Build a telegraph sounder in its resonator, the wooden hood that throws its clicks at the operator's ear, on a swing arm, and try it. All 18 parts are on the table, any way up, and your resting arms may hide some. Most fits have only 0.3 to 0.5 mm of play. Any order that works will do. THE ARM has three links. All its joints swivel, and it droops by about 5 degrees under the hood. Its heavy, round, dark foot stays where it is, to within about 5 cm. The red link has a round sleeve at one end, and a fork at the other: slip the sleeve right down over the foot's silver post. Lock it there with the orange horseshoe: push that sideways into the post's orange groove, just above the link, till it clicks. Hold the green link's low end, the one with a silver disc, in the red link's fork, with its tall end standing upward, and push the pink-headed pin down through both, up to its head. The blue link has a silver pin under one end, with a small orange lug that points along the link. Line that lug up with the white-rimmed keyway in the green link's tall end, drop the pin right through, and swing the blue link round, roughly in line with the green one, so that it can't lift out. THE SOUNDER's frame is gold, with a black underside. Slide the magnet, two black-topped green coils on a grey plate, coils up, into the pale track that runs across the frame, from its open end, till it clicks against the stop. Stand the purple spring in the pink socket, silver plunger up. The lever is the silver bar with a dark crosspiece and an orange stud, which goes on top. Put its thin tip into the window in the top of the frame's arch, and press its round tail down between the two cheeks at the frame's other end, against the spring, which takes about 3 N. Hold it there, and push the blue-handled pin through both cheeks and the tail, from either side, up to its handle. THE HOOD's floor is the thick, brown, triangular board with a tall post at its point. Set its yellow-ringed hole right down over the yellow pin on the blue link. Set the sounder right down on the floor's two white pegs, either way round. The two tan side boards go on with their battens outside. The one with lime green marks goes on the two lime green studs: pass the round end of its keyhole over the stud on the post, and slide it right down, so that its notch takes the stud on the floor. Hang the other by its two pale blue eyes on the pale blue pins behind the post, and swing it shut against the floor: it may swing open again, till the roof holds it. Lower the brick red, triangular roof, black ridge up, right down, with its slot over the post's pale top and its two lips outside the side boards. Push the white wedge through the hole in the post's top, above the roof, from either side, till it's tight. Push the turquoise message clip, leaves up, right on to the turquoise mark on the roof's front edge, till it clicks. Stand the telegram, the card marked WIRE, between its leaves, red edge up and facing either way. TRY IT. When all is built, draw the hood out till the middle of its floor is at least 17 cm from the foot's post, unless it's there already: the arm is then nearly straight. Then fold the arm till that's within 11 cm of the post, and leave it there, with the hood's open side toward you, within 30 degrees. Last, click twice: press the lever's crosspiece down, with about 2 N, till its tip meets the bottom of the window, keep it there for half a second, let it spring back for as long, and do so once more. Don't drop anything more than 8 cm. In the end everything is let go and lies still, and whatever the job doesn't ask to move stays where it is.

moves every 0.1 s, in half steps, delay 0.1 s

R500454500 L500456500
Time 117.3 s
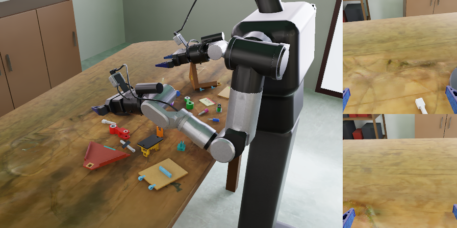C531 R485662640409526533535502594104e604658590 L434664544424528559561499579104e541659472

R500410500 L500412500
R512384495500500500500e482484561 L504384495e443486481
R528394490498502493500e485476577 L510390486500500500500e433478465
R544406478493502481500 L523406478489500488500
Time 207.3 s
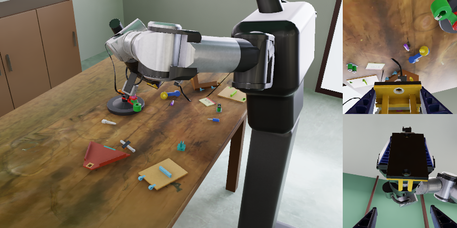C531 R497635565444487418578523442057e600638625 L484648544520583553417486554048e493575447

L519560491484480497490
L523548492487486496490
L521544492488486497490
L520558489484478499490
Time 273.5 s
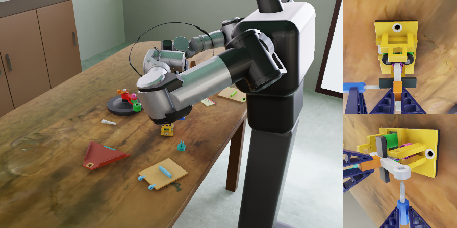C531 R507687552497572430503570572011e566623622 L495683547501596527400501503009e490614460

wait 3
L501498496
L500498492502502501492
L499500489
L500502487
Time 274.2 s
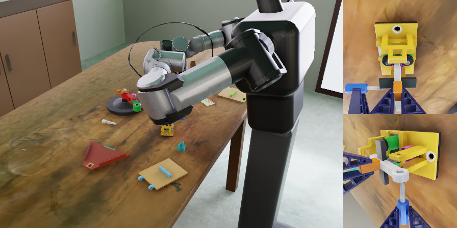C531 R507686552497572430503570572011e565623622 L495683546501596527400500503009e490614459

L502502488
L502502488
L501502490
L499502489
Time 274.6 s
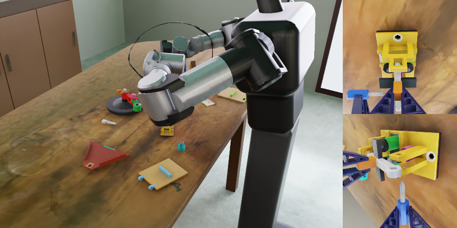C531 R507686552497572430503570572011e565623622 L495683544501596527400501503009e491613458

L498502491489500501492
L500502494479500502492
L502500501481502501492
L499500502483502501492
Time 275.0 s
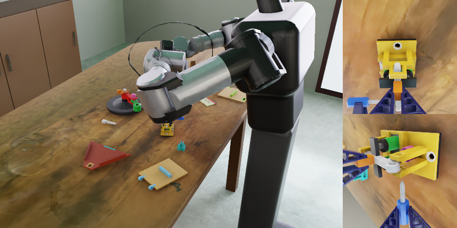C531 R507686552497572430503570572011e565623622 L495684542501599517400500504009e489613463

L499502502483500501492
L499504502485500500492
L500504500485500500492
L500502500483500501492
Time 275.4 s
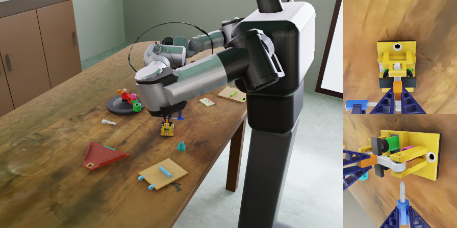C531 R507686552497572430503570572011e565623622 L495684543500600506400500503009e488613471

L500502500489500501492
hold
hold
hold
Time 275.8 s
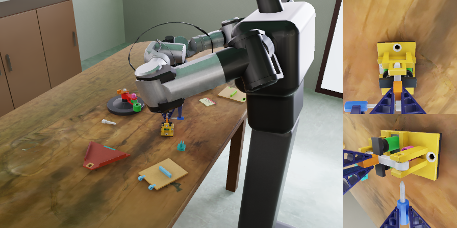C531 R507686552497572430503570572011e565623622 L495684543500600502400500503009e487613475

hold
L499500496
L500498494
L500500494
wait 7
R494500500
R488500498499500502490
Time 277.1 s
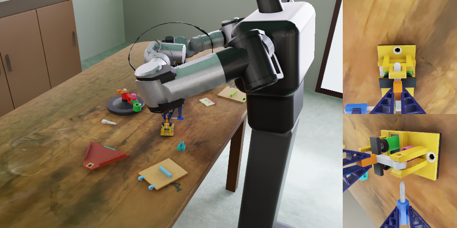C531 R507686552497572430503570572011e565623621 L495684542500600501400500503009e487613474

R488498498
R487500500
R485500502
R489500503
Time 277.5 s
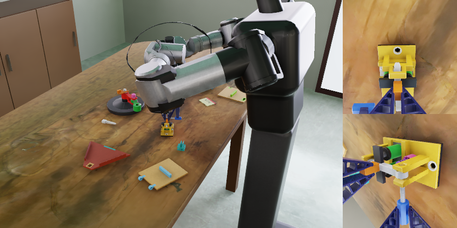C531 R504686552496571430502570571011e563623620 L495684542500600501400500503009e487613474

R487500500
R485500502
R487498502
R485498502
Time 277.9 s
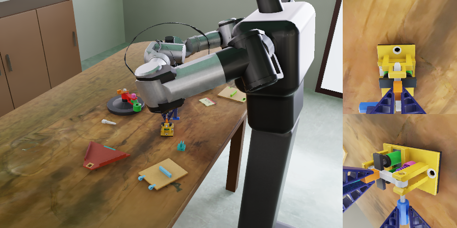C531 R502686552497571430502570571011e561622618 L495684542500600502400500503009e487613474

R482498503
R484500504
R489500503
R491498503
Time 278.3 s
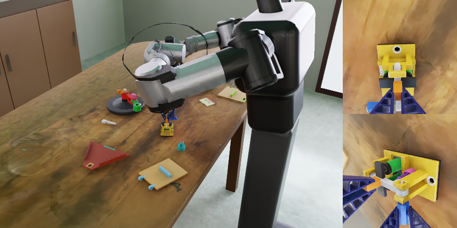C531 R500686552497571430502570571011e560622617 L495684542500600502400500503009e487613474

R495498503
R497500503
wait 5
R498500501
L500500500
R498500499499502502514 L500500500500500500514
R498500499499502502513 L502500501500500500512
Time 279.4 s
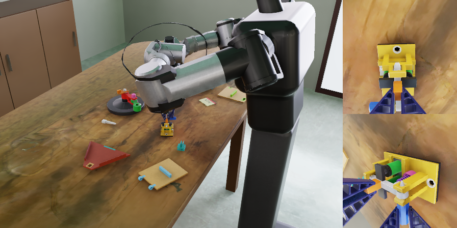C531 R499686552496571430502570571013e559622616 L495684542500600501400500503011e487613474

R502500499500500500510 L499498502500500500509
R507504496 L499496504
R505504497 L499498504
R505502497 L499498504
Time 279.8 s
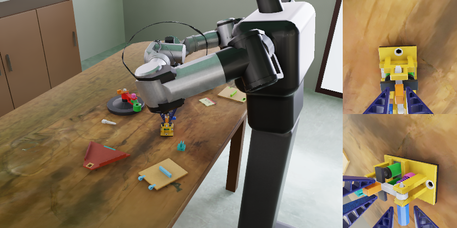C531 R499686552495571430502570571023e560622617 L495685542500600501400500503020e487613474

hold
R502484515 L499482502
R502468534 L500464500
R497468553503500503500 L498458499
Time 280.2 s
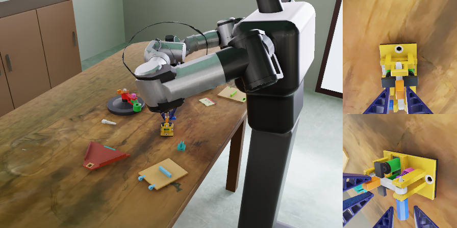C531 R500684555496571430502570571023e561621619 L496681542500600501400500504020e487611474

R498476564507500506500 L498460499e489462501
R499486546505500504500 L498474499e492464500
R498494548510498507500 L496490501
R498500562516496511500
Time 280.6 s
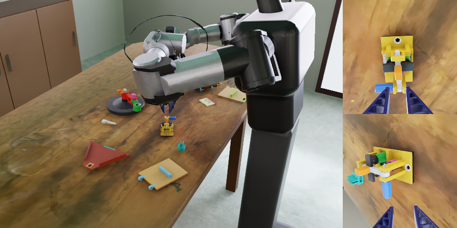C531 R500681566494575434499566575023e563617623 L495675542500600501400500504020e485606475

R497502572517498511500
R498502568516496509500
R500502571518496510500
R500502571518498510500 Le496482499
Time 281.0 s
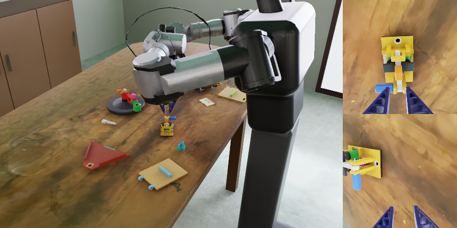C531 R500682581490582444493555583023e567614628 L495676542500600501400500504020e485605475

R498500570516496511500 Le496480499
R498502570517496511500e517494513
R497502572518496510500e517496513
R501500567516496509505
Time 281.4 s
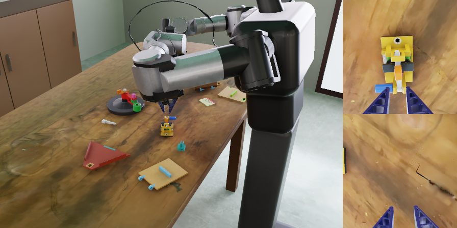C531 R500683596485588455487544589023e570611631 L495675542500600501400500504020e485604475

R500500571517496507505
R500502565517496507500
R498500541511498505500
R499500533507498504500
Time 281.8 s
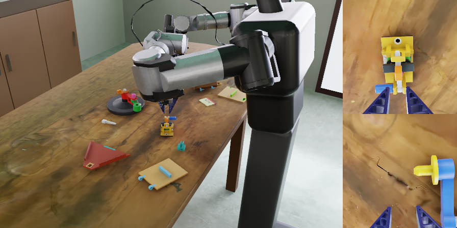C531 R500683609482592464483533593028e573609634 L495676542500600501400500504020e485604475

R499500533509498505500
R498500535509500505500
R499500525505498504500 Le498488499
R499502523506498502500 Le498488499
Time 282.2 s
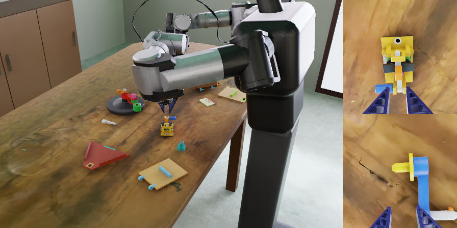C531 R500683614480593468481528594028e574608635 L495676542500600501400500503020e485603475

R500502521
R499498516504498501500
R497498518505498504500
R497498518
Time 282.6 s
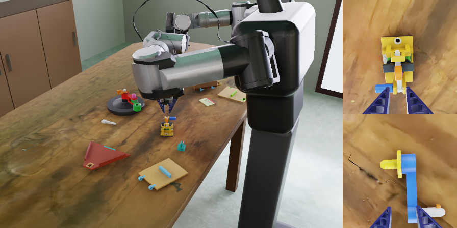C531 R500684618480594472480524595028e575608635 L495675542500600501400500504020e485602475

R500500515504500501500
R500500508
hold
hold
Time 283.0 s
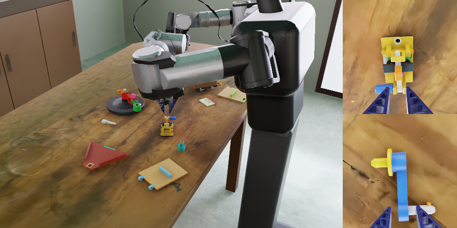C531 R501684620480594473479523595028e575608635 L495676542500600501400500504020e485602475

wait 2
R495514496
R492528493
R495528490
R498524493
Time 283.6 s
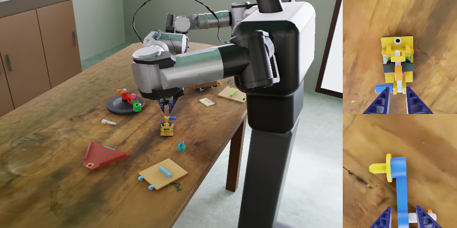C531 R499688619479594473479523595028e574609634 L495676542500600501400500504020e485602475

R495520494
R498520493
R499516496
R499516496
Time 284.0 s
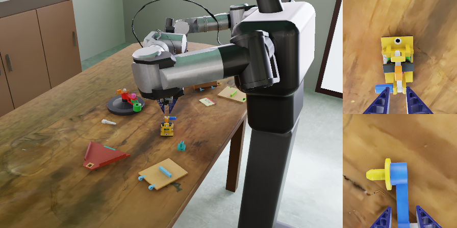C531 R498691618479594473479523595028e573611633 L495676542500600501400500504020e485602475

R499516498
R497516495
R499512496
R501506496
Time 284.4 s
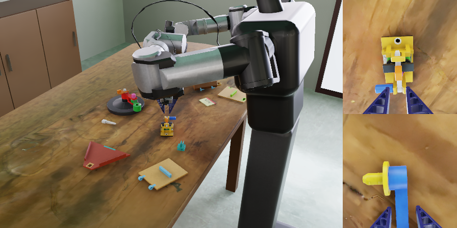C531 R498693617479594473479523595028e572612632 L495676542500600501400500504020e485602475

R502504501
R500504500500498500472
R500502500500498500472
R501502498500500500486
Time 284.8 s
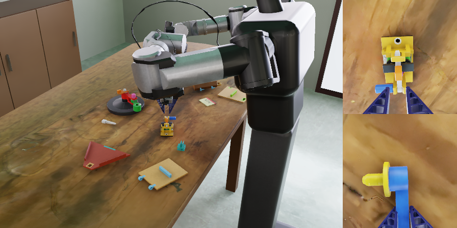C531 R498694617479594473479522595012e572612632 L495676542500600501400500504020e485602475

R501502498500500500489
R501502498500500500489
R502502501500500500489
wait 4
R500478500
R501454498
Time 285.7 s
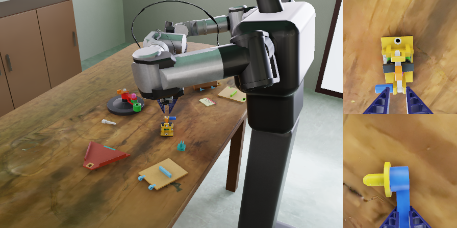C531 R498693617480594473479523595012e573611633 L495676542500600501400500504020e485602474

R487444488499508510490 L489486524513502500505
R478450477497514518490 L478470548525504499500
R489472482498508512490 L482478534519502499500
R487478481497512516490 L483480535519502499500
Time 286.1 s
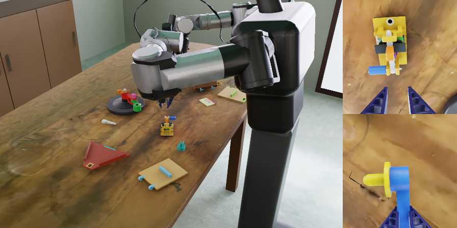C531 R496684614471592474484522596012e577609636 L492672549500599513400500505024e485601472

R478474475495520525490 L477472549525506499500
R487482480497512518490 L480478534519502499500
R490482478495512517490 L482478534519502499508
R480474477493520525490 L478470548525504499508
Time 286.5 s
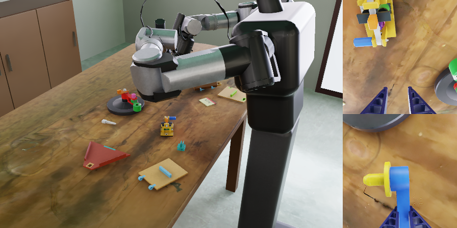C531 R492681610455586476493524597012e584610638 L489667557502596528400499509027e485601469

R489480480495512517490 L482478534518502501500
R488480478493512517490 L482480532518502501500
R478472477491520524490 L478470548525504499500
R487480480495512517490 L480478534517502499500
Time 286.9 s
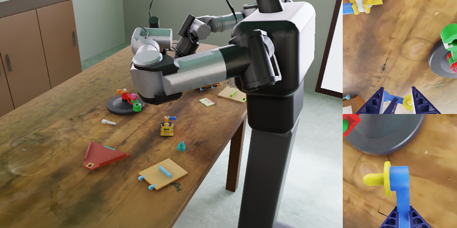C531 R489677606439577479502528596012e590611639 L484661566502590544401497511031e486603468

R490480478493510517490 L482478534518502501508e504520499
R480472477491518524490 L479470550527504502508
R490480478493512517490e523532492 L483478535519502499500
R487480473490510518490e523540486 L495496511
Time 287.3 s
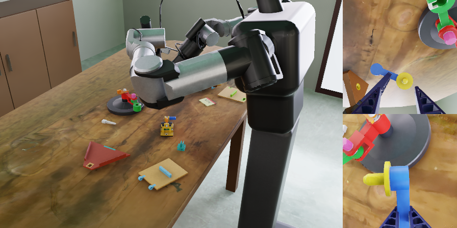C531 R487674601429568481507534594012e596617638 L480656574502583556401495512039e486605467

R478472475488518528490
R479470465485518531490
R482470463483518530490
R481468467483518530490
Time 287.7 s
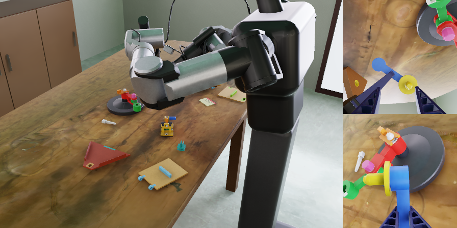C531 R482668596414550486511544589012e602629632 L480656574503583556401495512039e486606467

R481468467483516530490
R481472472483514528490
R485478479485512523490
R488482486489510517490
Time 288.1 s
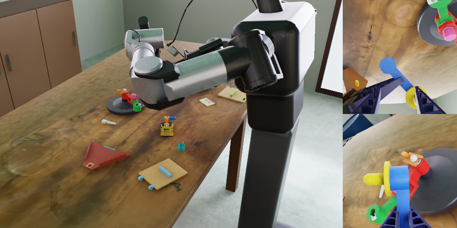C531 R479663589405530491510556582012e606642620 L480656574503583556401495512039e486606467

R493488494495506511490
R493490494495504509490
R491488495493504510490
R492488493493504510490
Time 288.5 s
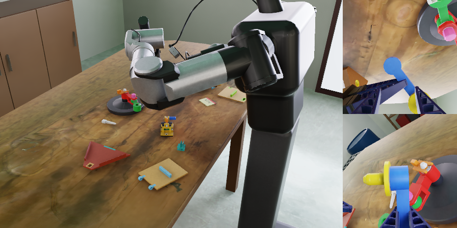C531 R477661587403522493508560579012e608648612 L480656574503583556401495512039e486606467

R493488496495506511490
R493488494495506511490
R493490494493506510490
R494492498496504507490
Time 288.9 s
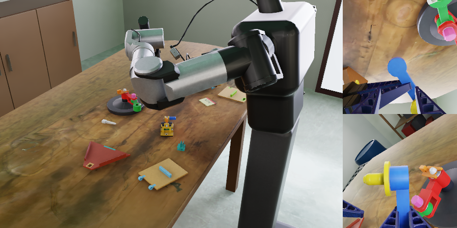C531 R476659585401515496506564577012e609652606 L480656574503583556401495512039e486606467

R498496501
R499496504
R499496504
R499496504
R499496504
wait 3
L499514510
L499526518
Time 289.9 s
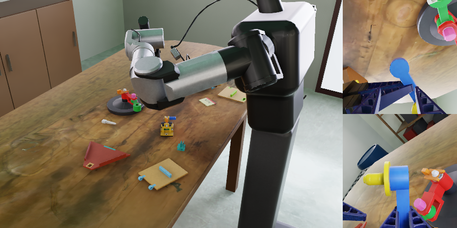C531 R476659585401514496506564576012e610653604 L480657575502582557401495512039e486607468

L502526513
L501522511
L501520511500502500500
L502518509
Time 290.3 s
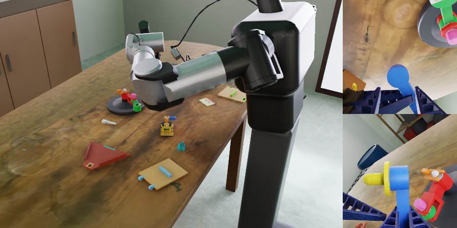C531 R476659585401514496506564576012e610653604 L480661578503582557401495513039e486609471

L498514506
L500514506
L500514506
L502514507
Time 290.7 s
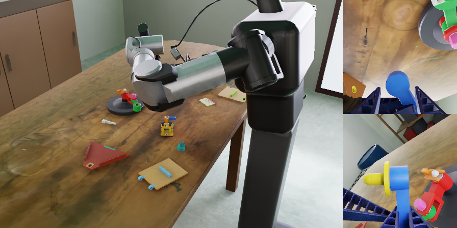C531 R475659585401514496506564576012e610653604 L480664580503582557401495513039e487611472

L500512506
L501506502
hold
L500502500500500500462
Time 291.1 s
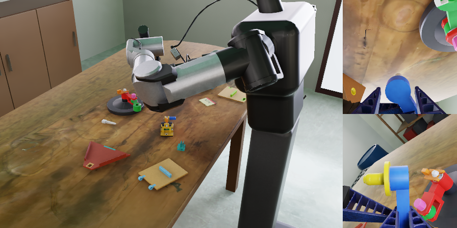C531 R475659585401514496506564576012e610653604 L480665580503582557401495513039e487611473

L500502500500500500462
L501502498500500500476
L501502498500500500476
L501502498498500499476
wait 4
R500498500
R498498501
R498498501500500500514
R498498501502500501511
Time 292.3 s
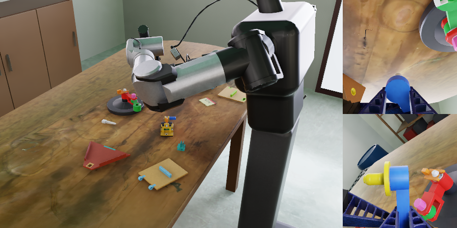C531 R475659585401514496506565576014e610653604 L480666580503583556401495513026e487611473

R499498502502500501508
L500494506
L500494506
L499494504
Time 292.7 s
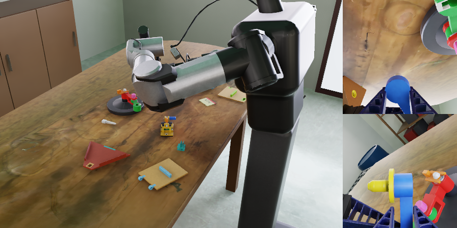C531 R475658586401513496506564576022e610653605 L480666580504583556401496513026e487611474

R523500501 L498496501
R544498500499500498500
R551496505
R548494508
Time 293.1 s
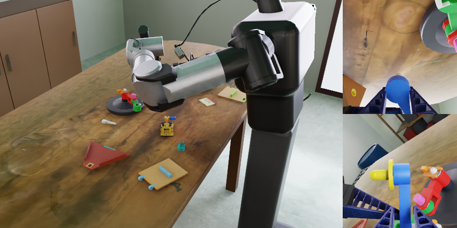C531 R482657586401514496506564577022e616651606 L480666580504583556401496513026e487611474

R548498529500500494500 L497498497497508510490
R547498545500502485500 L492498493495518517490
R538498549502504486500 L492500491493518517490
R536496546500504485500 L493502489494516515490
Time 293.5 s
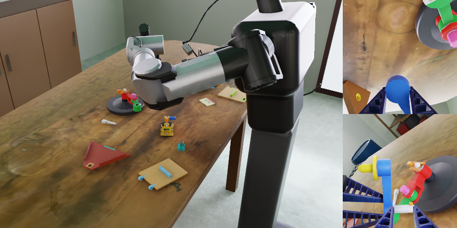C531 R491657593402521497512563577022e624644614 L479665580501584554403487522026e486610474

R540502556502504480500 L493502489493518517490
R535498552503502482500 L490502491494516515490
R535498552503504484500 L492500491492518514490
R537498557501504482500e521440542 L491502489491520516490
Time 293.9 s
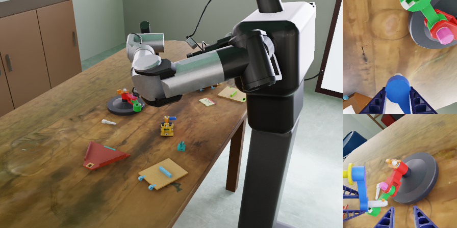C531 R499657604406534500522560577022e628633624 L477665578498587550409478536026e486607476

R535500552501504482500 L492500491494518515490
R534498554503504482500 L492502491492516514490
R540502556501504482500 L490502491491518516490
R536500555503504482500 L494500492492518514490
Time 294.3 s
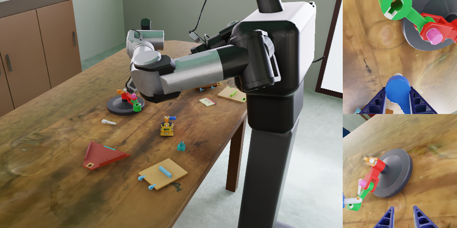C531 R507658616412547502532556576022e631621631 L475665576495589546419470549026e485605477

R518500530501502490500 L493500489489522516490
R505500510 L491500489488526519490
L491500489486528519490
L491502489486530519490
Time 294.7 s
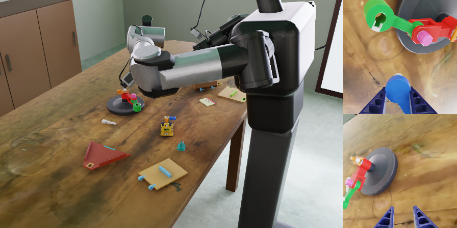C531 R509658619414551503535554576022e633614634 L474665574491591539434465566026e485602480

L488500490487528517490e499496516
L489500488485528516490
L488498490487528517490
L489500488485530516490
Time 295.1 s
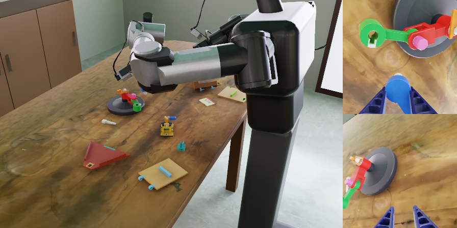C531 R509658619414551503535554576022e633614634 L471664572486593533455465582026e485600483

L489502486483530516490
L489500488485528514490
L489500488485528514490
L489500486483530516490
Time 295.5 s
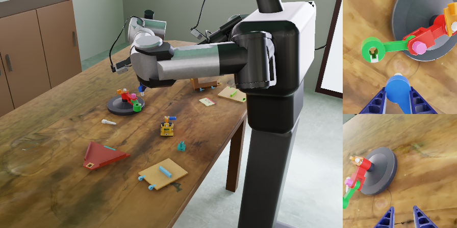C531 R509658619414551503535554576022e633614634 L469664570482595526479471593026e485597487

L489500488481530513490
L489500488481530513490
L489500488482530511490
L489500488482530511490
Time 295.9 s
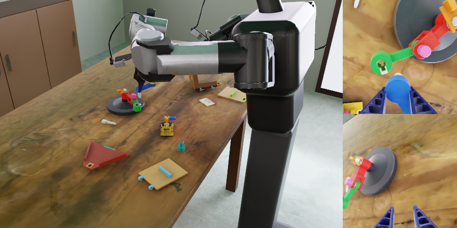C531 R509658619414551503535554576022e633614634 L466664568478596518504482598026e485595491

L488500486482528511490
L489500486480530511490
L490506491488518507490e502508513
L493512494495506503490e503514505
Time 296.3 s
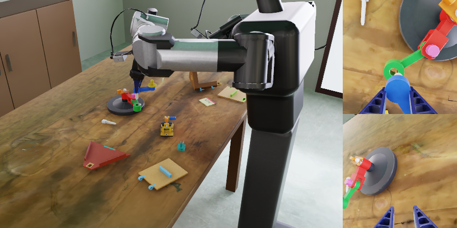C531 R509658619414551503535554576022e633614634 L464663566474596512524494597026e485594494

L498518493496504501490
L497516495496504501490
L499516496496504501490
L499510496
